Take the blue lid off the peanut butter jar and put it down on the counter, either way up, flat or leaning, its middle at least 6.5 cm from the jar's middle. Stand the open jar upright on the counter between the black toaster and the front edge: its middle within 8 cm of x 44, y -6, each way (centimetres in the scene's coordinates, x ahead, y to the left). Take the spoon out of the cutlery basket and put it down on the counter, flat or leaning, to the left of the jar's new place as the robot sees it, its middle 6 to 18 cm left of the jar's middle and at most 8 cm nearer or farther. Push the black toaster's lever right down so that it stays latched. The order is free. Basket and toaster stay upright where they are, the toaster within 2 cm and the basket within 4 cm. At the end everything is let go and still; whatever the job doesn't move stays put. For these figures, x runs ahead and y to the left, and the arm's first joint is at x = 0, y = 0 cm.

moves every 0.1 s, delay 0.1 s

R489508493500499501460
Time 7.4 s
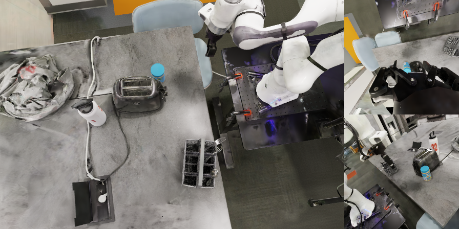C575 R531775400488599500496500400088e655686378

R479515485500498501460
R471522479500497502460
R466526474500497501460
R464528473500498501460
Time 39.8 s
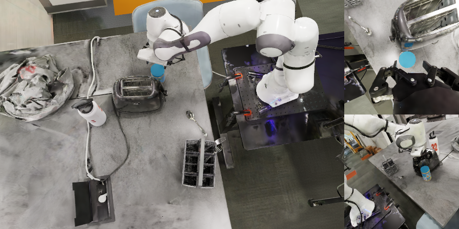C575 R473815396494598480405500530088e576694377

R502501500
R502501500
R502501501
hold
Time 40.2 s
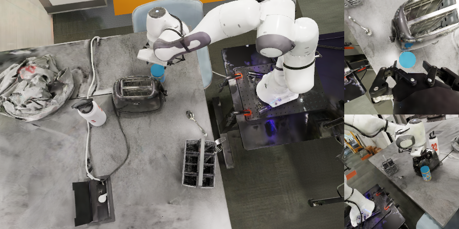C575 R473815396494598480405500530088e576694377

hold
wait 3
R500510499
R500519499
R499525498
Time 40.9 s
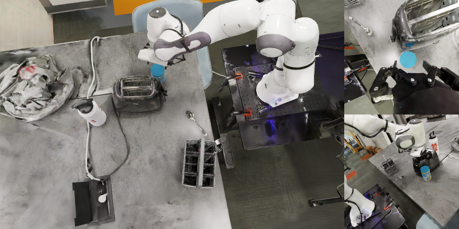C575 R473816396494598480405500530088e577694377

R496524499
R494523500
R493521500
R492520500
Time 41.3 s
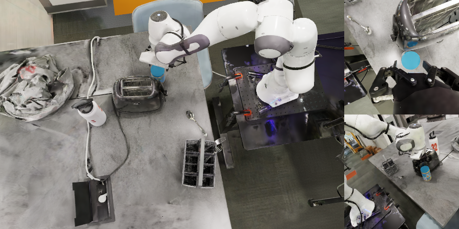C575 R475821395495598481405501531088e575695377

R492518500
R492518500
R492517500
R492517501
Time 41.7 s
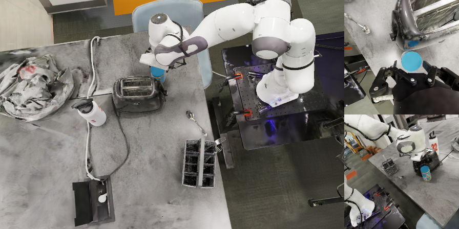C575 R475824395495598481405501531088e573696377

R493515501
R493512501
R493509501
R492508501
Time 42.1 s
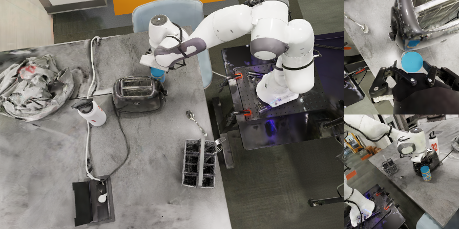C575 R475827395495598481405501531088e572697376

R492507501
R494507501
R495505502
R496502502
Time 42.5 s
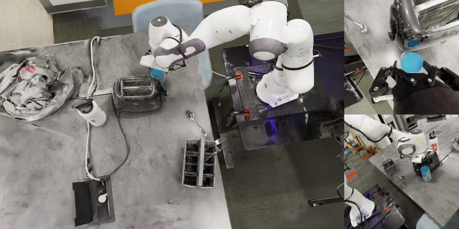C575 R474828395494598481405500530088e571698377

R496500502
R497499501
R498499500
hold
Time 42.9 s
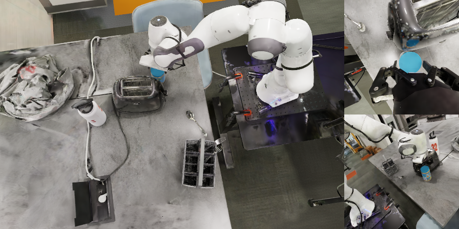C575 R473829396493598481405499530088e571698377

hold
R502500499
R502500499
R502500499
R502499499
R502499499
R502499499
R502499499
R501499499500500499460
R501499499500500499460
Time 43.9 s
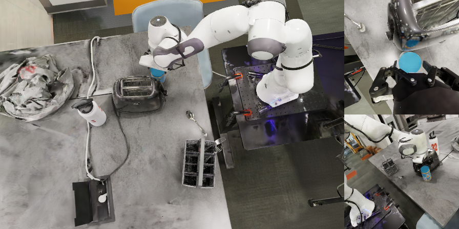C575 R473829395493598481404500530086e570698377

R501499500500500500460
R500499500500500500460
R500499500501500500460
R500499500501500500460
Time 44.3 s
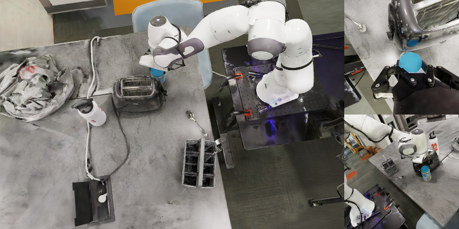C575 R473829395494598480404500529073e570698377

R500499500501500500460
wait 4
R500485500
R500471501
R510462512
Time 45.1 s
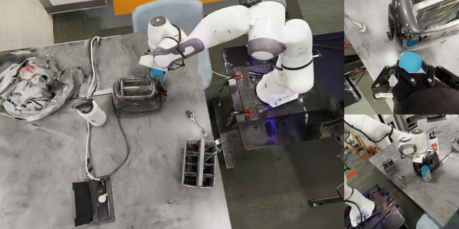C575 R473828395494598481404500529073e571698377

R521459524
R530473534
R538490538
R541504538
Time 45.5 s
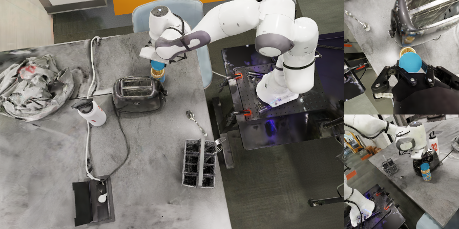C575 R476817402493598482405499530073e577694378

R532508527
R526519521
R520528517
R519537518
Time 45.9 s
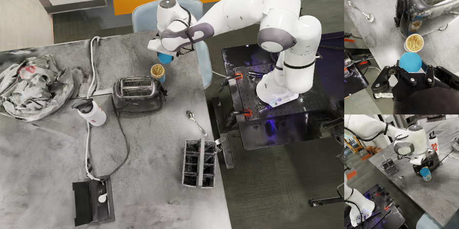C575 R485820410495598481405501531073e579692381

R513532515
R508538513
R503542510
R502549508
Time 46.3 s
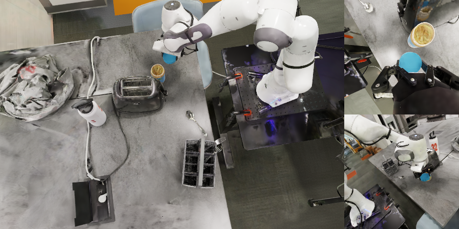C575 R489829414496598482405501530073e576694382

R501541507
R500541506
R497537504
R495534504
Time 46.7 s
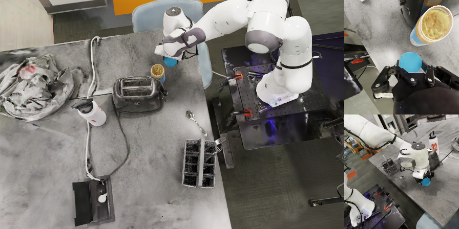C575 R491841415496598482405502530073e571699383

R494531504
R494524505
R494521505
R494518505
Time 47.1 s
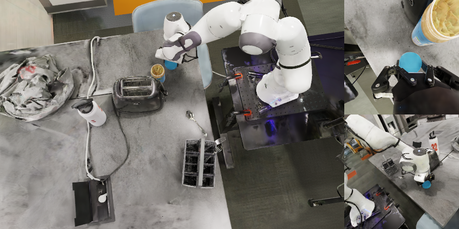C575 R491848414496598482405502530073e567703384

R494517505
R495516505
R495516505
R495516505
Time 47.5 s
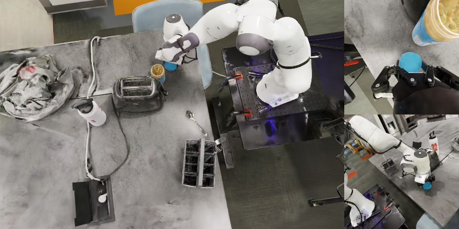C575 R491851414496598482404502530073e565704384

R495516505
R495514505
R496511505
R496508505
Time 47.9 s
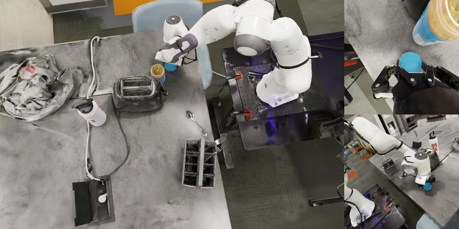C575 R491854415496598482404502530073e563706385

R496506505
R496506504
R496506504
R497506504
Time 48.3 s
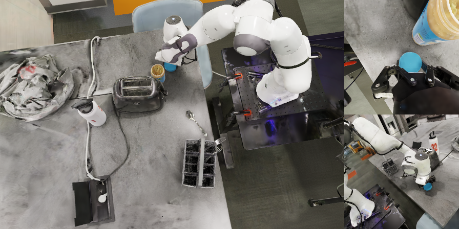C575 R490854415495598482404501530073e563707385

R498504503
R499502502
hold
hold
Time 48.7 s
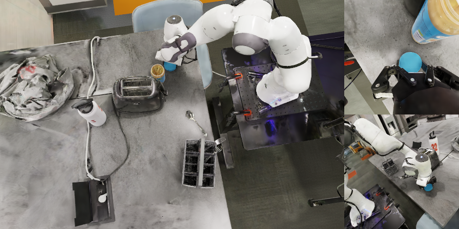C575 R490856416494598481404500529073e562708386

hold
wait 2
R501500499500501500515
R501500500500501500515
R501500500500500500515
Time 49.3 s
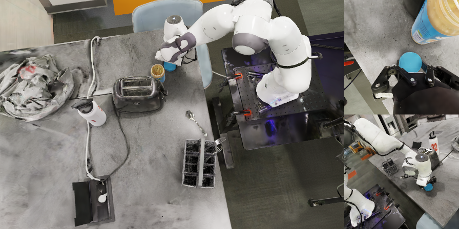C575 R489856416494598481404500529073e562708386

R501500499500500500508
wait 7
R500482500
R499465500
R490447496
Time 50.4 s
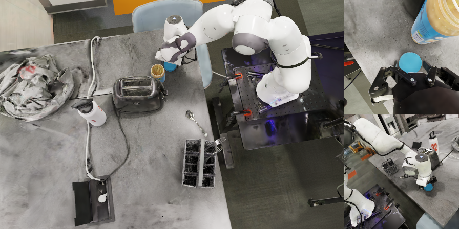C575 R489855416493598481405499530087e563707386

R485434491
R480430482
R477432476499500497500
R478440467500501496500
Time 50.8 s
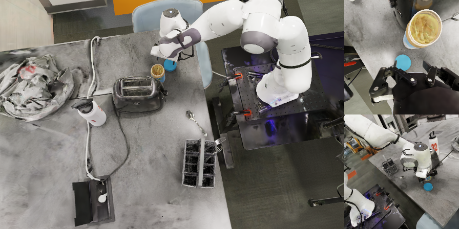C575 R483841414491598481404497529087e568701384

R479447462500501496500
R483455458501501496500
R486460457501501496500
R494473472502501496500
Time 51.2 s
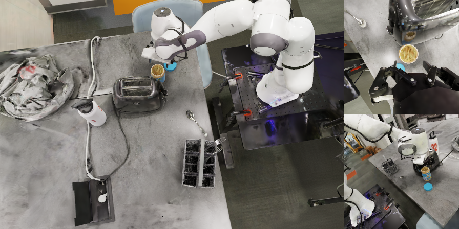C575 R474824400491597479404497529087e573696379

R500483488502501496500
R505491500502501496500
R507495506501501496500
R507495506501501496500
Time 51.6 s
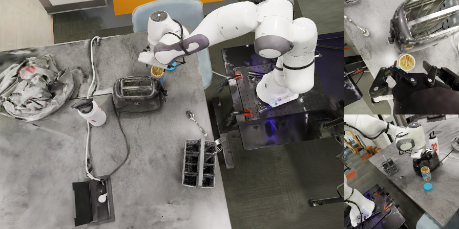C575 R472819394491597480404497529087e575695377

R506495504501501496500
R504495502501501497500
R501495500
R500497499
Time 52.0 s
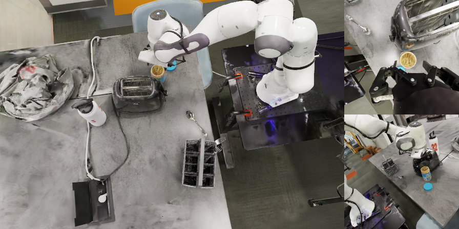C575 R473819396493598480405499530087e575695377

hold
hold
hold
hold
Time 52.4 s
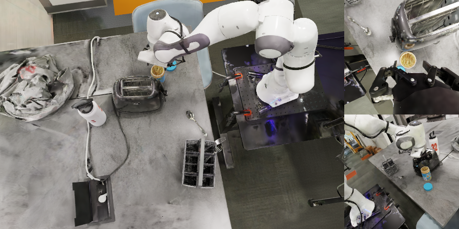C575 R473818395494598481405500530087e575695377

R500514501
R500527500
R500527500
R498533500
R495533500
R494531499499499503500
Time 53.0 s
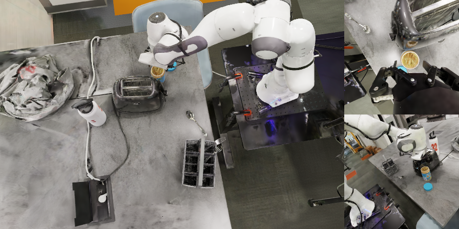C575 R475823396496598481405502531087e573696377

R494524498499499503500
R494521498499499504500
R493518499499499504500
R494518499499499504500
